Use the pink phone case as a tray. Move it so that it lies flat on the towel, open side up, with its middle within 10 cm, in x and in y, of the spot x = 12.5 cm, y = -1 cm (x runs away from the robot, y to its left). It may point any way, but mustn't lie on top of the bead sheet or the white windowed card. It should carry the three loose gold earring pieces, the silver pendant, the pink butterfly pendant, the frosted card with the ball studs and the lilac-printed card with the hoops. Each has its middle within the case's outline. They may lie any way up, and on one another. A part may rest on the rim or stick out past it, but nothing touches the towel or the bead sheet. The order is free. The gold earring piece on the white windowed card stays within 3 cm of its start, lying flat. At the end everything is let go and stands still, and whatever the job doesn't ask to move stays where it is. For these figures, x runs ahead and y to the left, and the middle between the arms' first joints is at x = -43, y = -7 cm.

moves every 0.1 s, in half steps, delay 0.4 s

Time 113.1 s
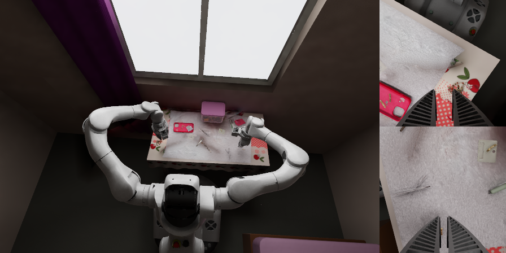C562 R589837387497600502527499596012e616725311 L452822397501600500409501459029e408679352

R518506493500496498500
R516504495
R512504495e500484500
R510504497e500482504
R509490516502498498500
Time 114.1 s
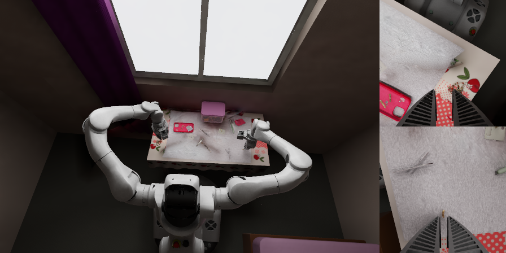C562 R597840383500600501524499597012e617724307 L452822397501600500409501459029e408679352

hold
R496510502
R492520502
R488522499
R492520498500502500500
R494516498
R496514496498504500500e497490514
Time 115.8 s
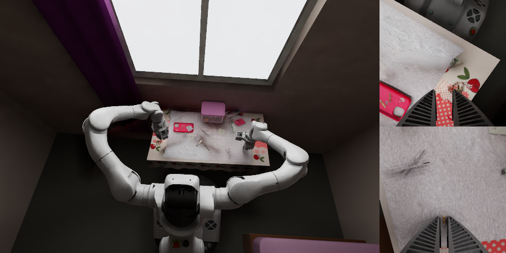C562 R596846384501600501526499597012e616723311 L452822397501600500409501459029e408679352

hold
R498504500
R498504498
R498504496e498490504
R498504496e498490504
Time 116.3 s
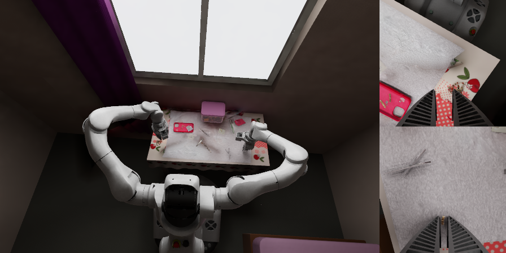C562 R596846384501600501526499597012e616721312 L452822397501600500409501459029e408679352

hold
R498502496
R498502496
R498502496
R498502496
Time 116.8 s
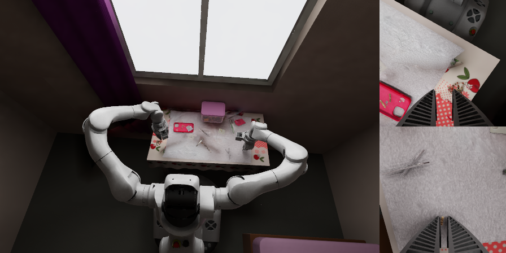C562 R596846384501600501526499597012e616720313 L452822397501600500409501459029e408679352

R498502496
R500502496
R498502496
R498502496
R498502496
hold
R498500496
R498500496500500500494
R500500498500500500494
R500500500
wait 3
R500496500
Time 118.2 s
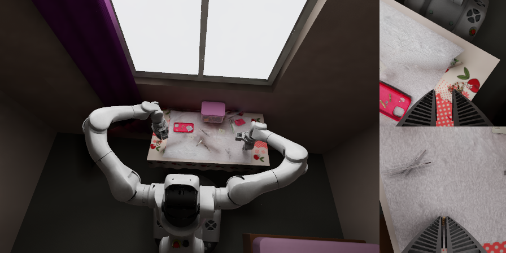C562 R596846383501600501526499597006e616720312 L452822397501600500409501459029e408679352

R500492500
R500484502
R504478502
R508470502
R508466502e502478492
R506476504e500480496
R499484512
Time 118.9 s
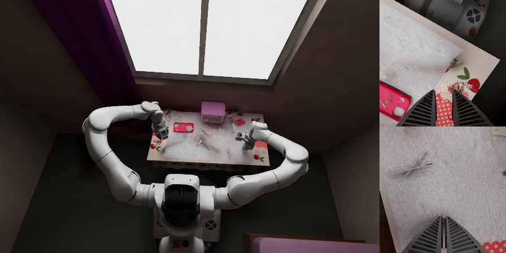C562 R596844383500600501526499597006e616719312 L452822397501600500409501459029e408679352

R496494508
hold
hold
hold
R480490509500494500500
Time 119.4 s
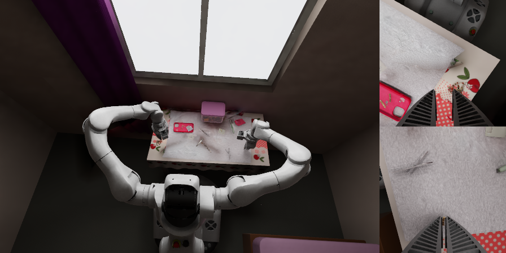C562 R597840383501600501526499597006e616716311 L452822397501600500409501459029e408679352

R461480516500490500500
R443480521500488500500
R437488520498490500500
R435494520498492498500
R462500508
R460504508498494498500
R445500517498494500500
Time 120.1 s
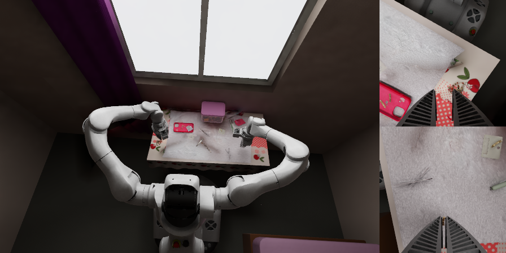C562 R587836388500600502519498598006e614714317 L452822397501600500409501459029e408679352

R433498522500492500500
R463504510e484510529
R461504510498494498500e482512531
R447504515498494498500
R435504520498492498500
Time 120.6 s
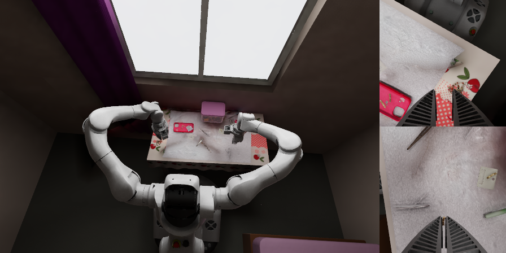C562 R572834393500600502514498599006e609712327 L452822397501600500409501459029e408679352

R461506510
R459506512498494498500
R445502519498494500500
R431502524500492500500
R459506510
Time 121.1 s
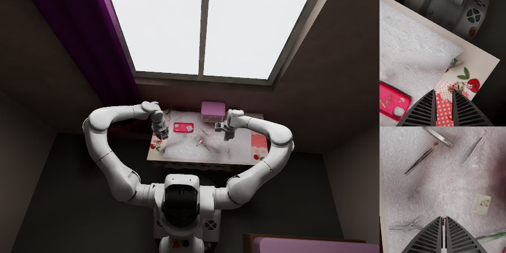C562 R560834398500600502508498600006e603713336 L452822397501600500409501459029e408679352

R457506512498496498500e472520528
R445504519498494498500e462522534
R435510520498492498500
R461510510
R457506512500494500500
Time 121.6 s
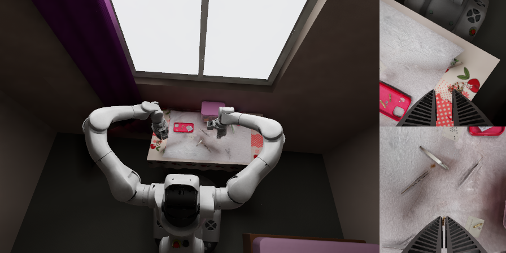C562 R547833403500600502503498600006e595714344 L452822397501600500409501459029e408679352

R443506519500494500500
R429506522498492500500
R453506511
R453506513498494500500
R441508519500494500500
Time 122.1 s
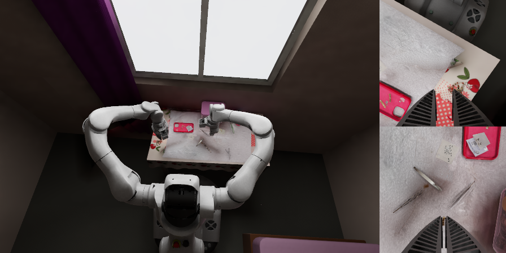C562 R533834409500600502498498600006e585717351 L452822397501600500409501459029e408679352

R427508524500492500500
R453508513498494500500
R453508515500494500500e459528512
R441510521500492500500e445534513
R431516520498492498500
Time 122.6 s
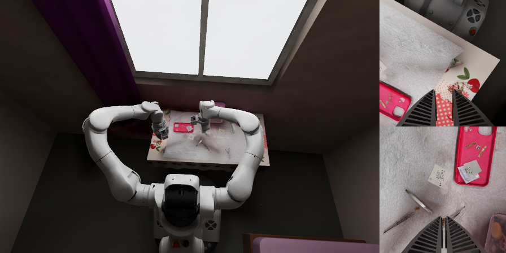C562 R519834414500600502493498600006e573721357 L452822397501600500409501459029e408679352

R453512511498494498500
R449512513500494500500
R441514521500492500500
R433516520500492500500
R453514511500494500500
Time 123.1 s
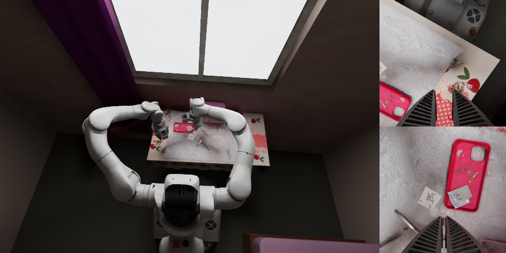C562 R506836419500600501487499599006e560726360 L452822397501600500409501459029e408679352

R460514508498494500500
R465516510498492500500
R466518508500492500500
R474516503
R488512501
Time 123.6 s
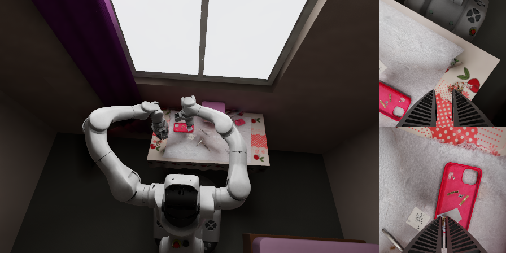C562 R495838424500600501482499598006e547731361 L452822397501600500409501459029e408679352

R492512498500494500500
R494514500500492500500
R494514502498494498500
R494514500498496498500
R492512498e486504497
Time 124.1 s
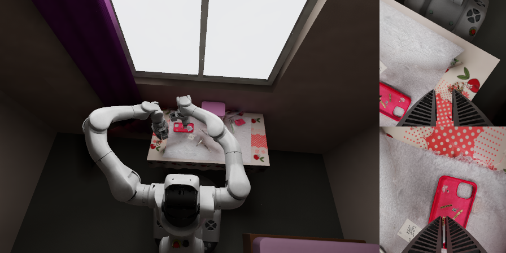C562 R488840425499600502478498597005e538736359 L452822397501600500409501459029e408679352

R498514496e494502498
R494506504
R496506504
R498508500
R500506496
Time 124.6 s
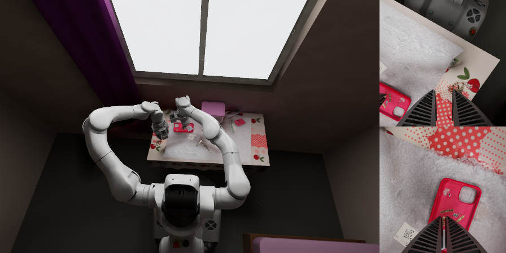C562 R487843425500600501474499597005e535738358 L452822397501600500409501459029e408679352

R502504496
R502504498
hold
hold
hold
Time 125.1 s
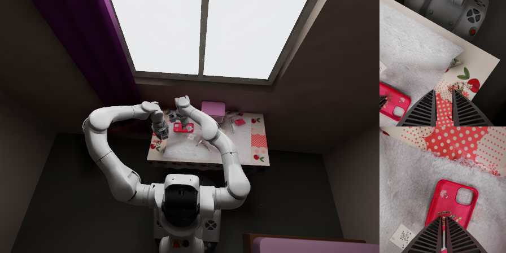C562 R486844426500600501474499597005e533739358 L452822397501600500409501459029e408679352

hold
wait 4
R500498500500498500509
R500498500500498500509
R500498500500500500506
hold
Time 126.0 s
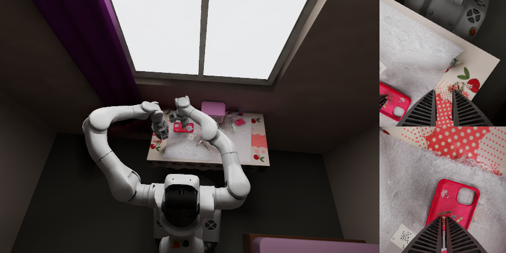C562 R487844426500600501474499597005e533739358 L452822397501600500409501459029e408679352

hold
hold
R504482500
R506466500
R530442496
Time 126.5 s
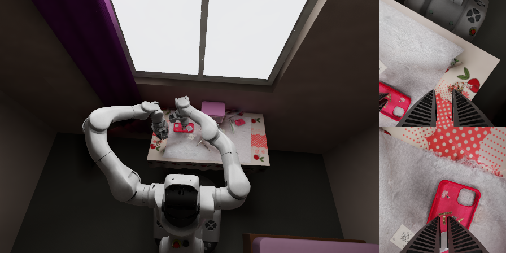C562 R486844426500600501474499596012e535737358 L452822397501600500409501459029e408679352

R551430489
R569436488502502500518
R568454490502502500518
R559468489502502500511
R550476491
R553466487
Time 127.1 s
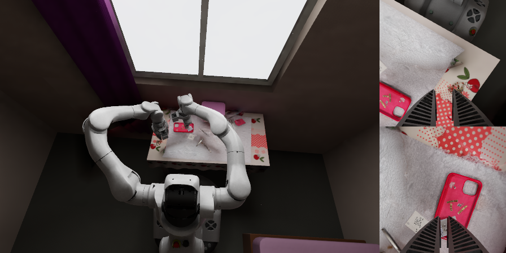C562 R494833422500600501473500596020e547727361 L452822397501600500409501459029e408679352

R561454484
R542466494
R518484501
R504498500
hold
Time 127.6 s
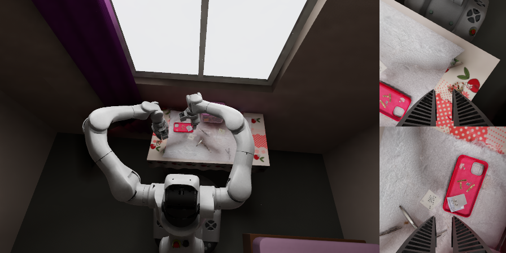C562 R508825418500600501473499596029e561717361 L452822397501600500409501459029e408679352

hold
hold
hold
hold
hold
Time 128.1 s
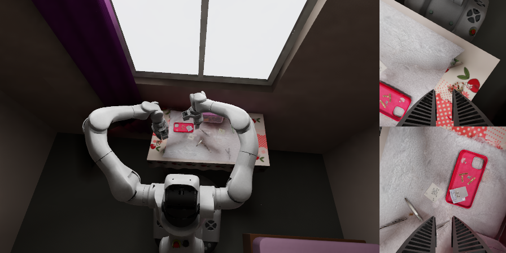C562 R510823418500600501474499596029e565713360 L452822397501600500409501459029e408679352

hold
hold
hold
hold
hold
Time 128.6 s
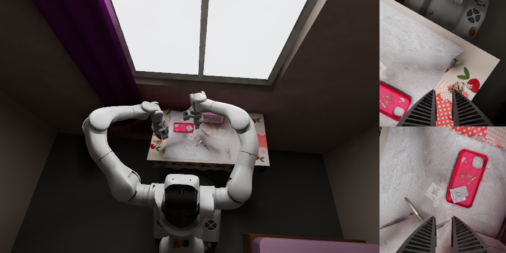C562 R510823418500600501474499597029e565713360 L452822397501600500409501459029e408679352

hold
hold
hold
hold
hold
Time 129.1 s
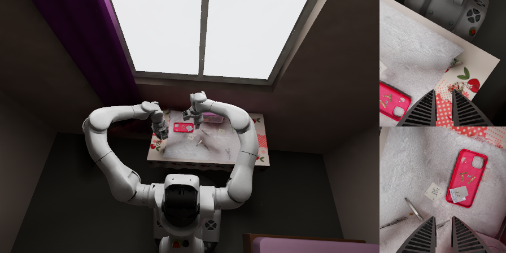C562 R510823418500600501474499597029e565713360 L452822397501600500409501459029e408679352

done
